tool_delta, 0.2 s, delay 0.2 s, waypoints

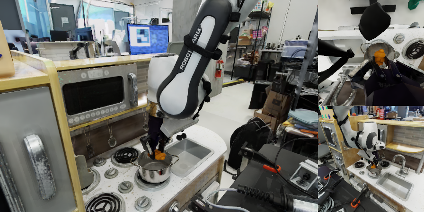R -8 384 535, -6 100 8, -72 1 -69, 40. Camera 489, 0 35 94, 100 0 0

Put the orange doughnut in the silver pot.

R496505557500499502461
